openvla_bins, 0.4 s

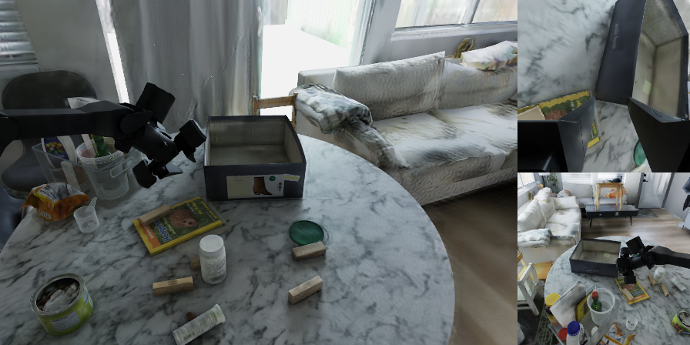R -181 -19 806, 35 33 88, 77 -63 -7, 39. Camera 565, 2 -83 -56

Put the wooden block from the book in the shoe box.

110 148 125 82 87 66 113
